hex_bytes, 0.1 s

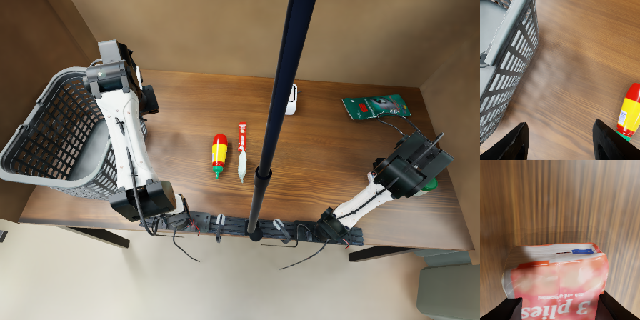R 562 850 366, 7 100 -2, -3 -1 -100, 45. L -271 554 455, -15 89 44, 94 0 33, 46. Camera 881, 2 88 47, 100 -2 0

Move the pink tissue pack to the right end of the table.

803805819800801809FFF8008008008008008008CB
